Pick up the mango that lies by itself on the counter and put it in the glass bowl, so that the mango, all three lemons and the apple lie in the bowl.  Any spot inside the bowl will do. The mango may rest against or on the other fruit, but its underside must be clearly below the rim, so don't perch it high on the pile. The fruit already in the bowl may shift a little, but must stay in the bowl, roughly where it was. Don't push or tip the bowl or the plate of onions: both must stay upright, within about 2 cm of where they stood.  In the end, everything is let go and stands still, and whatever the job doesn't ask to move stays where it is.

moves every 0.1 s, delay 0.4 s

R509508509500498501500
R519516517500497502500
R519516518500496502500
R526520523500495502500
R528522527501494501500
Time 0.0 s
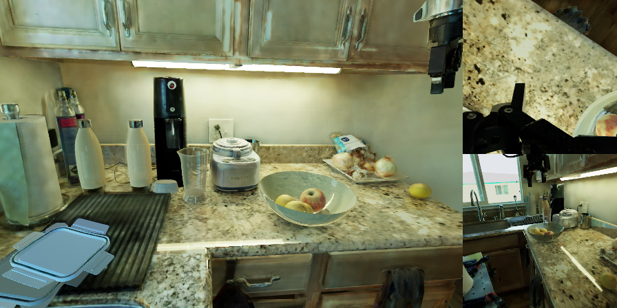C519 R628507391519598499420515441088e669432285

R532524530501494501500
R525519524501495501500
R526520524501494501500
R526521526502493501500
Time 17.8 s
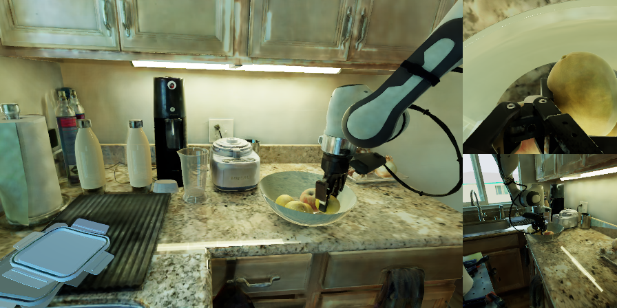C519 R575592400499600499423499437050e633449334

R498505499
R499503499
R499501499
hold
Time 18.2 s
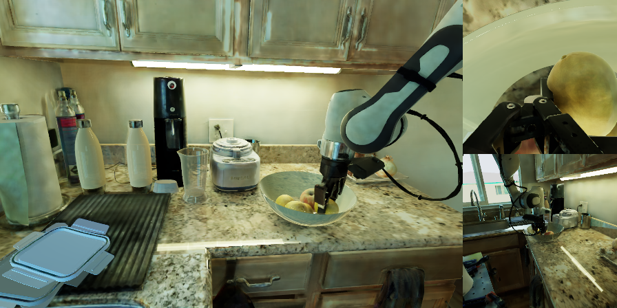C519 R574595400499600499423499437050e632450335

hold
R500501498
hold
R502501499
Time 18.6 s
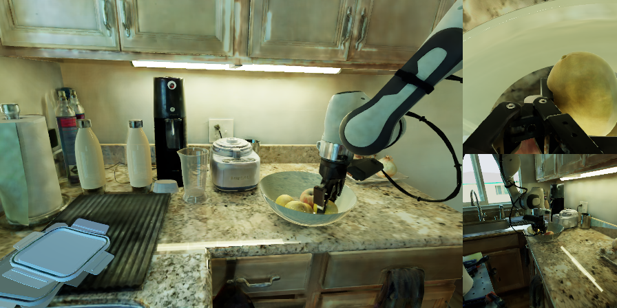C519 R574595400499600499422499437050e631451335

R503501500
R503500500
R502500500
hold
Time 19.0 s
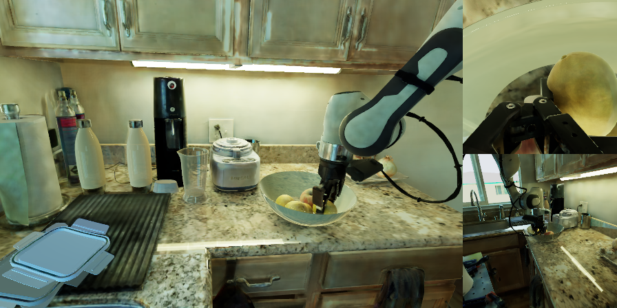C519 R573596399500600500422499438050e631451335

hold
hold
hold
hold
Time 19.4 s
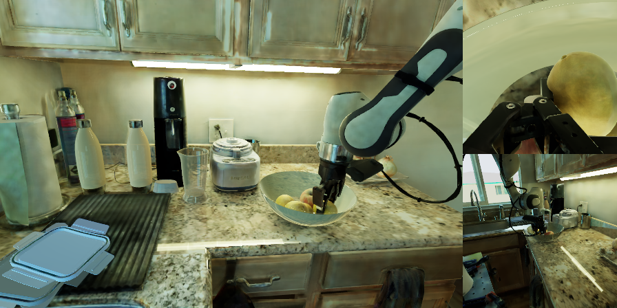C519 R573596399500600500421500438050e631451335

hold
hold
R501499500500500500520
R501499500500500500520
R501499500500500500520
R501499500500500500512
R501499499
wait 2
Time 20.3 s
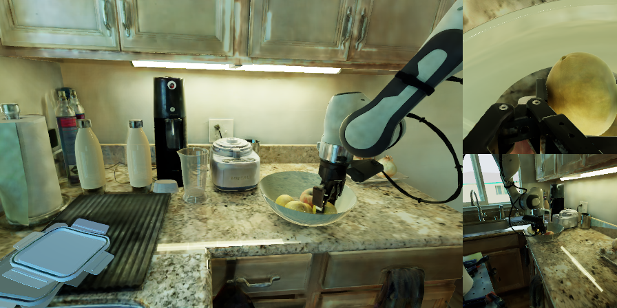C519 R574596399500600500421500438063e631451335

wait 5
R500481499
R501464499
R503444496
R507431491
R514428484
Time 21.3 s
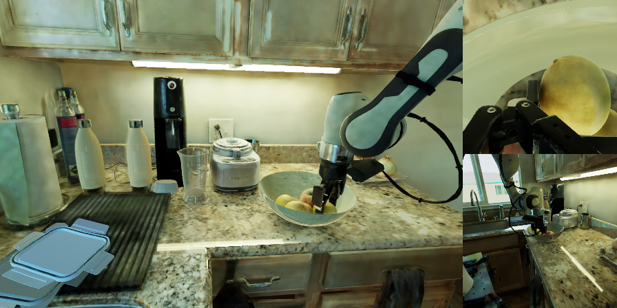C519 R574595399500600500421500438070e632450334

R520430477
R519453479
R515474484
R510492489
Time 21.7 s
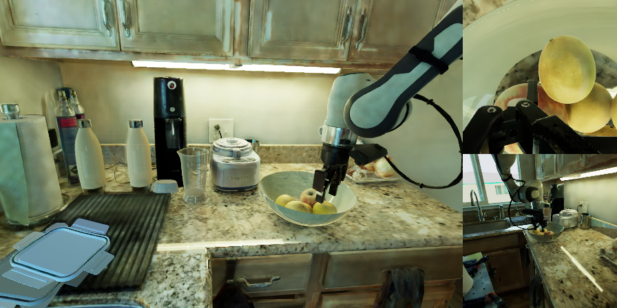C519 R573582400499600502421500438070e636445329

R506501494497500498500
R504504497497500498500
R502502498
hold
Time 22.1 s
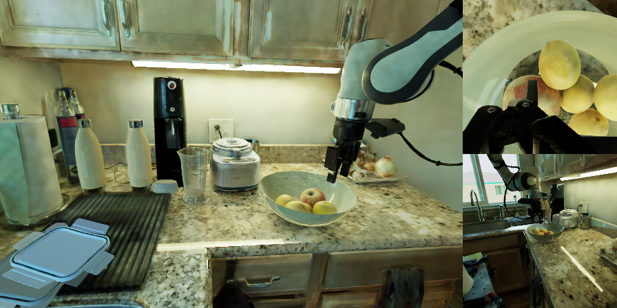C519 R577566396498600502421500438070e645438320

hold
R498500503
R497500503
R497500504
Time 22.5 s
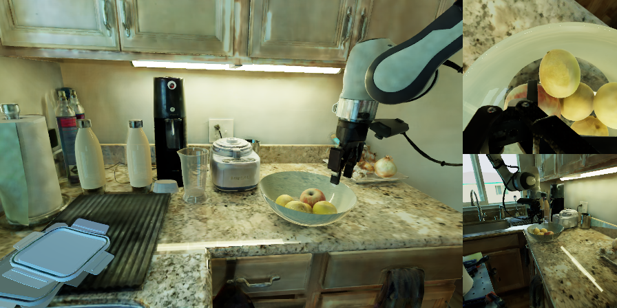C519 R578567394499600501421500438070e645438319

R497501503
R498502501
R498502500
R498501499
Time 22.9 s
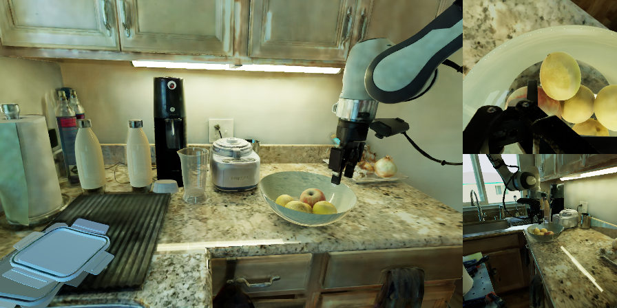C519 R579567394500600500421500438070e645438319

hold
hold
hold
hold
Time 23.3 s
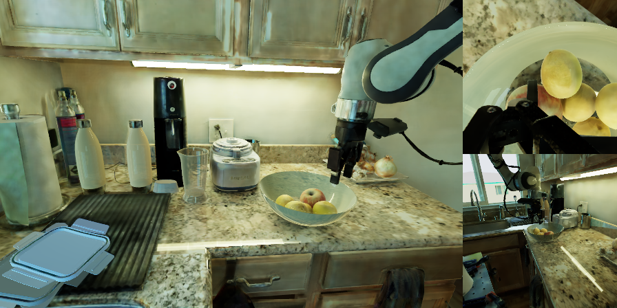C519 R578567395500600500421500438070e645438320

hold
hold
hold
hold
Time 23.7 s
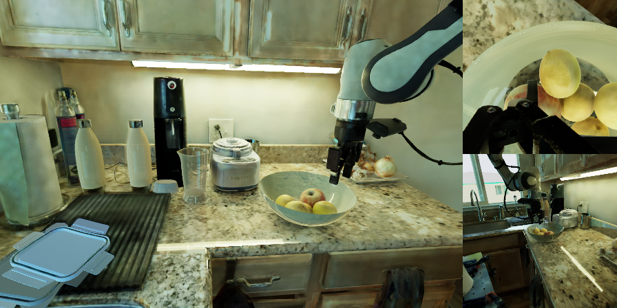C519 R578567395500600500421500438070e645438320

hold
hold
hold
hold
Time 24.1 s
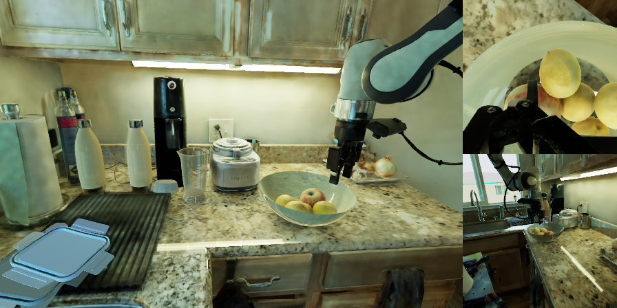C519 R578567395500600500421500438070e645438320

hold
hold
hold
hold
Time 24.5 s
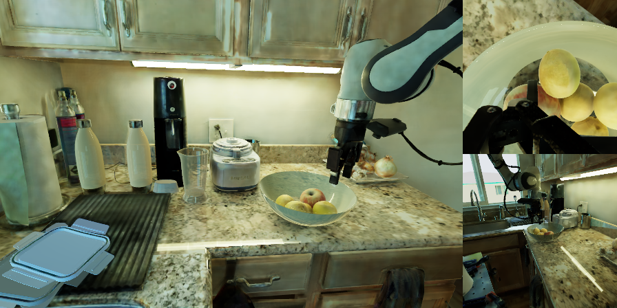C519 R578567395500600500421500438070e645438320

done
